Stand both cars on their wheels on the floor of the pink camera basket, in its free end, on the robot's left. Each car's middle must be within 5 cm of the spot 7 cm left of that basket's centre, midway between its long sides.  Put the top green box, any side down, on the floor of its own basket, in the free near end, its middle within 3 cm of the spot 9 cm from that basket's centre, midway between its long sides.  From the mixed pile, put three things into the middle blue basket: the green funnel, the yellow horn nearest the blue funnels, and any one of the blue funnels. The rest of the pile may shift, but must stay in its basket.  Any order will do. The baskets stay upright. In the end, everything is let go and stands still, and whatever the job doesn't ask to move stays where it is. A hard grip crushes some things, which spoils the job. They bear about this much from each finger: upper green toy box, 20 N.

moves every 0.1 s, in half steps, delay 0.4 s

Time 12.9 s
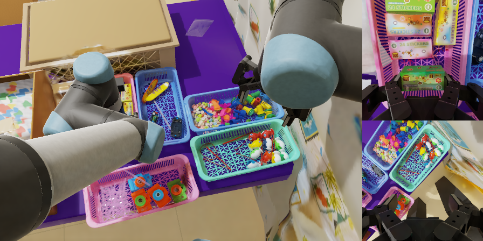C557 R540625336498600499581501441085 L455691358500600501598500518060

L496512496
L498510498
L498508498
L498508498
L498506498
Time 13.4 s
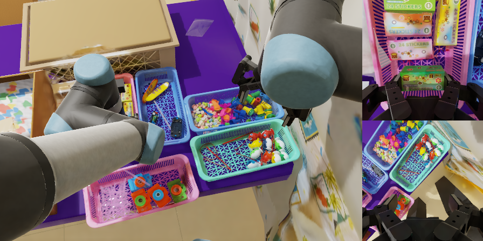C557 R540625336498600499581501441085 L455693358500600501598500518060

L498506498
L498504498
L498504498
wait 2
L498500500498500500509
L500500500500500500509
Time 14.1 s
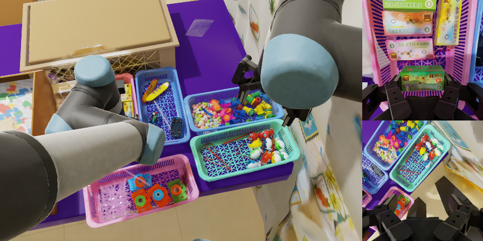C557 R540625336498600499581501441085 L455694358500600501598500518060

L500498500500500500509
L502498502500500500509
hold
hold
hold
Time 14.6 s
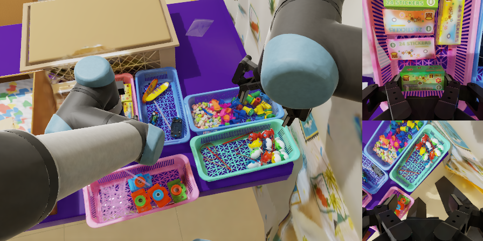C557 R540625336498600499581501441085 L455694357500600500598500519063

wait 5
L496458498
L492416497
L469386491
L445368484
L418368477
L399372471
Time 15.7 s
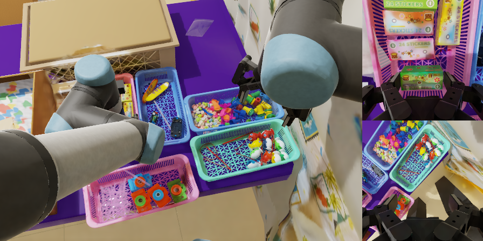C557 R540625336498600499581501441085 L455693358500600500598500519069

L416404477
L440436481
L463462488
L481480494
L488490497
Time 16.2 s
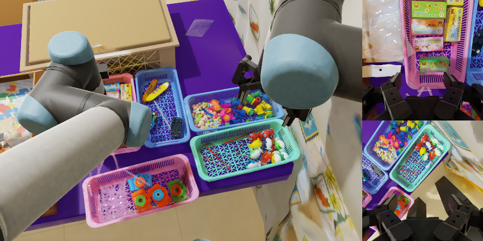C557 R540625336498600499581501441085 L447675355500600500598500518069

L494494499
L496496500
hold
hold
hold
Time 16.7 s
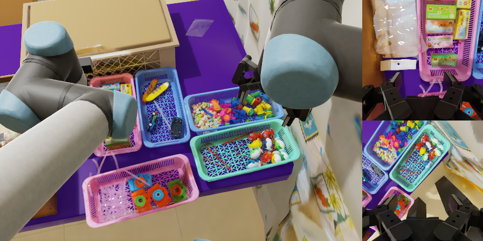C557 R540625336498600499581501441085 L441669354500600500598500518069

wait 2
R500502504500496500500
R495506513500488500500
R489514529500474500500
R481524548500458500500
R469536567502442500500
R457548586502424500500
R443562600502410498500
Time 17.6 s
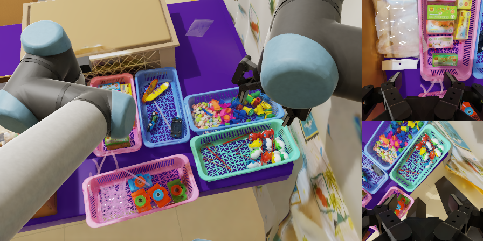C557 R540626337498600499582501442085 L440668354500600500598500519069

R428576611502396498500
R411590617502386498500
R393604617502378498500
R377616614504372500500
R364628606504370500500
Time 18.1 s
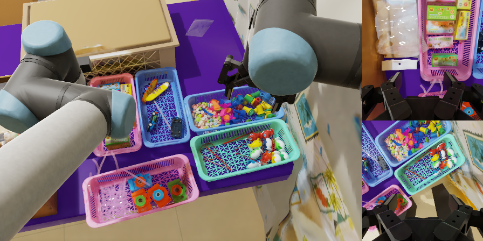C557 R535632347498600499596501471085 L440668354500600500598500519069

R355636595502368500500
R349642580502370500500
R346644566502374500500
R348642550502380500500
R355636537502390498500
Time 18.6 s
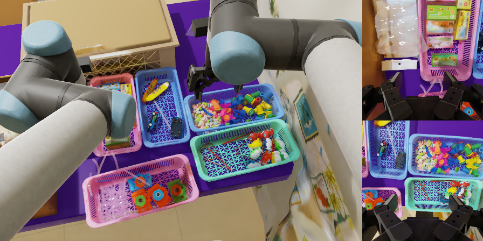C557 R519648364499600499594501533085 L440668354500600500598500519069

R367626524502402498500
R384610516502414498500
R405592508502430500500
R431566505502450500500
R455542503500468500500
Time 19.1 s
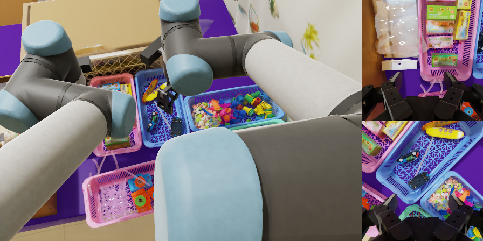C557 R497669373500600499555501583085 L440669354500600500598500519069

R474524503500482500500
R486512502500490500500
R492506503
R496502504
R496502504
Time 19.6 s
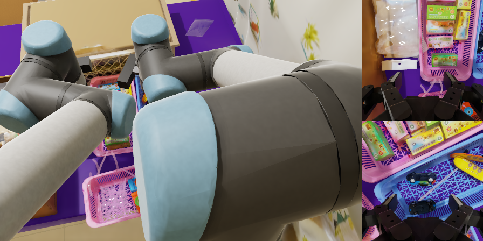C557 R484682374500600500525500597085 L440669354500600500598500519069

R498500504
hold
hold
hold
hold
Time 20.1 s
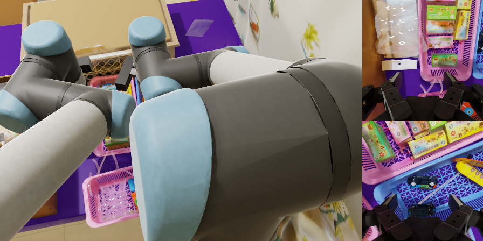C557 R483683374500600500521500598085 L440669354500600500598500519069

hold
R498508500500500500492
R494516499500500500492
R492522499500500500492
R490528499
R490530497500500500495
R490530497
R492528497
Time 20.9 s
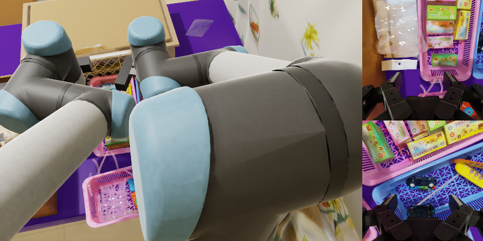C557 R482683375500600500521500598083 L440669354500600500598500519069

R494528495
R496526496
R498524496
R498522496
R500520496
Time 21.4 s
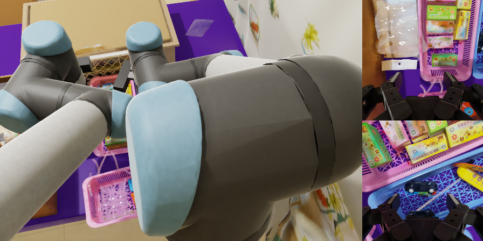C557 R481687375500600500521500598077 L440669354500600500598500519069

R501520494
R501518494
R501516494
R501516494
R500514496
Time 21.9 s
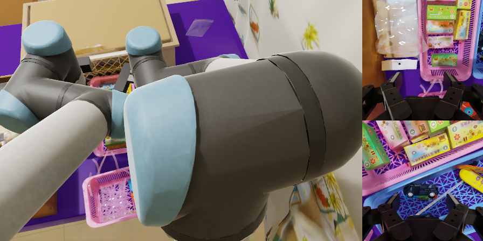C557 R480690375500600501521500598077 L440669354500600500598500519069

R502514496
R502512496
R503512494
R503512494
R503512494
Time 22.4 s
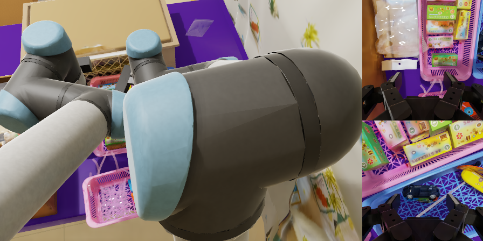C557 R480692375500600501521500598077 L440669354500600500598500519069

R503512494
R502512496
R500512496
R500512496
R502510496
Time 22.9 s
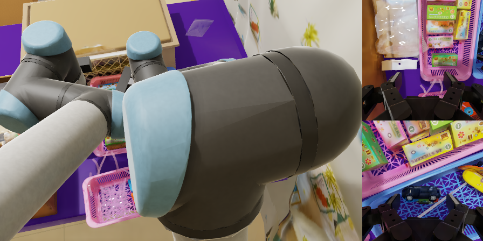C557 R480693375500600501521500598077 L440669354500600500598500519069

R503508494
R503506494
R503506494
R502504496
R502504496
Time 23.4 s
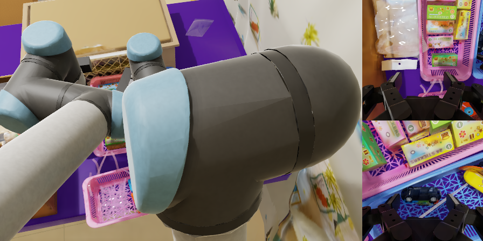C557 R480694375500600501521500598077 L440669354500600500598500519069

R500502498
R500502498
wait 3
R500498500500500500471
R500498500500500500471
R500498500500500500471
hold
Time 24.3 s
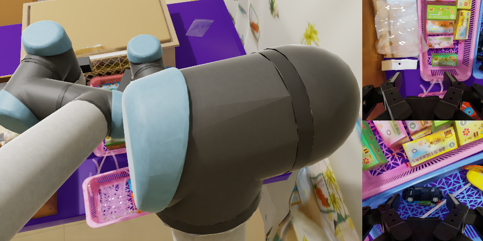C557 R480695375500600500521500598077 L440669354500600500598500519069

R500498500500500500478
R500500500500500500485
R500500500500500500485
R500500500500500500485
hold
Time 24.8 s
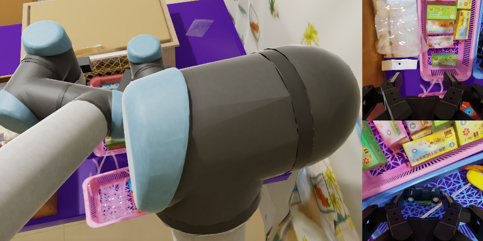C557 R480695375500600500521500598063 L440669354500600500598500519069

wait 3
R500472500
R500444500
R500418502
R500398504
R500416504
R500440504
R500462504
R500478504
R500488504
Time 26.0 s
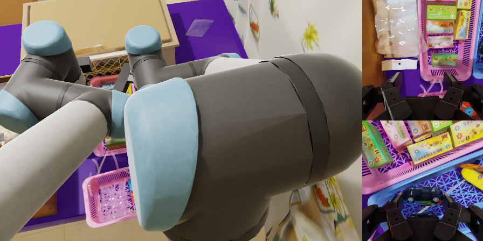C557 R480687374500600499521501598063 L440669354500600500598500519069

R500492504
R500494504
R500496504
hold
hold
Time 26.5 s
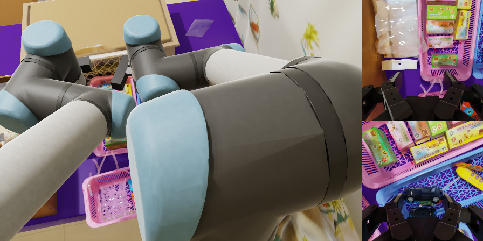C557 R480682374500600499521501598063 L440669354500600500598500519069

hold
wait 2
R500498498496514502490 L508500505501500494479
R500494500493530505490 L513498509503498488479
R500490500489544507490 L521496514504498484479
R502488500485554508490 L524496517504498480490
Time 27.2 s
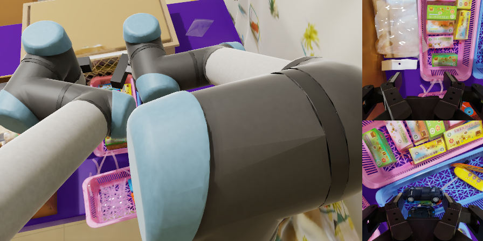C557 R480681375500600500521500598063 L440669354500600500598500519069

R502486500483558508490 L528496519504498478488
R502486500483560508490 L528494519506498479500
R502486500483562508490 L530494521506498479500
R502486500481562508490 L530494521506498479500
R502486500481562508490 L530494521506498479500
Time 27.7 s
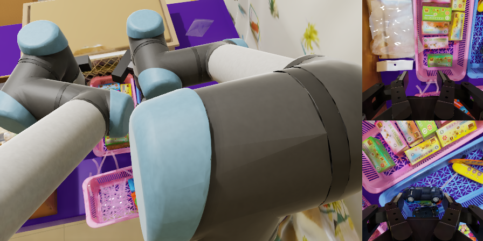C557 R480680375497600496536504593063 L442668355506600501598494519048

R500486500479562508490 L528494521505498476500
R500486500479562508490 L528494523505498476500
R500486500477562508490 L528494523505498476500
R500486500477562508490 L530494523507498477500
R502488500475562507490 L530494523506498479500
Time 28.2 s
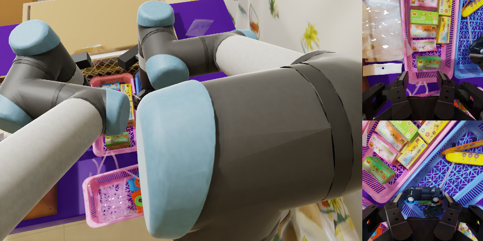C557 R481678375491599489563514576063 L447668357517599504597483520047

R502488500475560507490 L530494523506498479500
R502490500473560507490 L528494521506498479500
R500490500473560507490 L528494521506498479500
R500492500471560507490 L528494521505498476500
R500492500471560507490 L528494519505498476500
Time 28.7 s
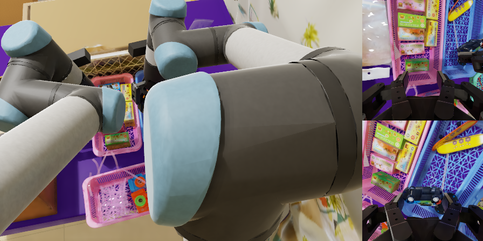C557 R481676375482597483583524550063 L451667360528596507594471520047

R500492500469558507490 L528496519505498476500
R502492500469558507490 L528496519504498478500
R502492500469558507490 L528496519506498479500
R502492500467558507490 L528496519504498478500
R500492500467556507490 L528496519504498478500
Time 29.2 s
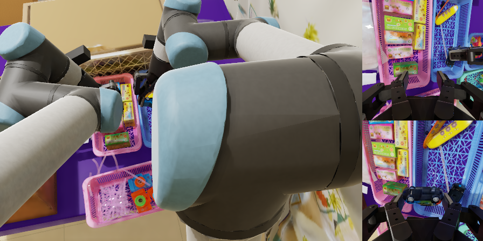C557 R481674375472593477593533518063 L455666363539591510589460520047

R500492500465556506490 L528496519505498476500
R500492500465556506490 L528498519505498476500
R500492502463556506490 L528498519505498476500
R500492502463556506490 L528498517504496478500
R500492502463554508490 L528498517504496478500
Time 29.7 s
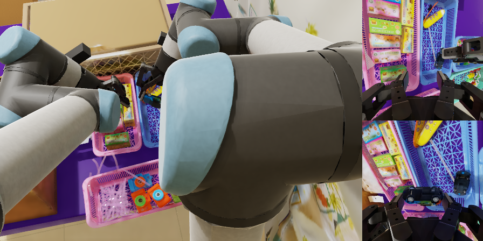C557 R481672376461588472592536485063 L460665366549586513584449519047

R500492502463554508490 L528498517504496478500
R500494500461554508490 L526498517504498478500
R500496498461552508490 L526498517504498478500
R500498498469540507490 L521498512504498482500
R500500496471538507490 L519500512504498484500
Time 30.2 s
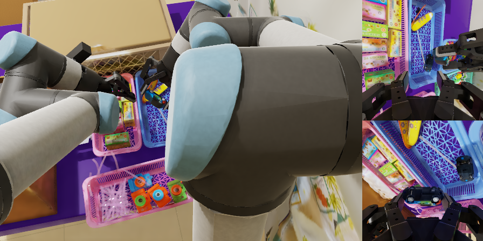C557 R481670376450581470582533453063 L464664369559579516577439519047

R500500496471534507490 L519500510502498484500
R500500496473532507490 L517500510501498486500
R500500496473532507490 L517500510501498486500
R500500498475530507490 L515500510501500486500
R500502498475528505490 L515500508501500488500
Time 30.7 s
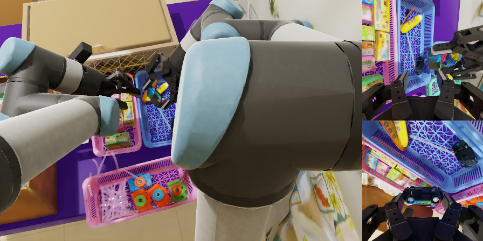C557 R482668377439574471566526430063 L468663371566572519570431518047

R500502498477526506490 L513502507501500488500
R498502496479524506490 L511500507501498490500
R498502496479522504490 L511500507501498490500
R498502496481520504490 L509500507501498492500
R498502496483518504490 L509502507501498492500
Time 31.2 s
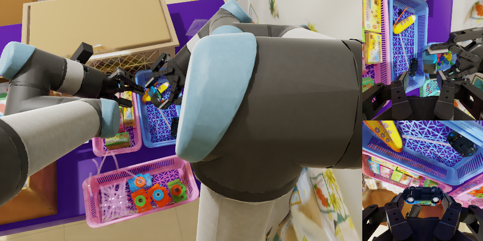C557 R482668377432568472553519417063 L470662372571567520565426517047

R500502496485516504490 L508502505501500492500
R500502496485514504490 L508502505501500492500
R500502496488512503490 L506502505501500494500
R498502496488512503490 L506502505
R498502496488512503490 L506502505501498494500
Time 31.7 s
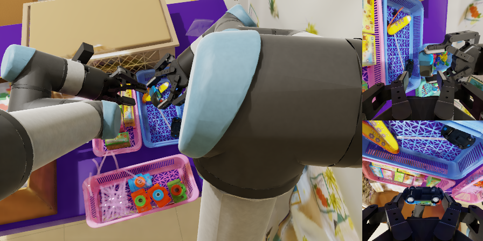C557 R482667377428564474543512410063 L472662373574564521561423517047

R498502496488512503490 L506502505
R498502496488512503490 L508502505501498494500
R498502498488512503490 L508502505501500494500
R500502498487512505490 L508502505501500494500
R500502498487512505490 L508502505501500494500
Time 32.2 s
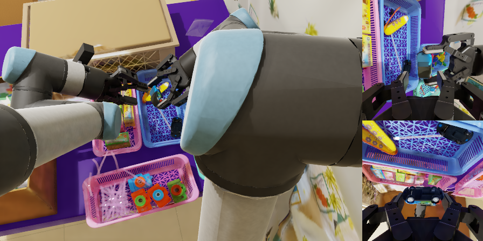C557 R482667377425561475537507407063 L473661374576561521559421516047

R500502496489512505490 L508502505
R498502496492510503490 L506502505
R498504496494506501490 L504502502
R498502496
R498502496
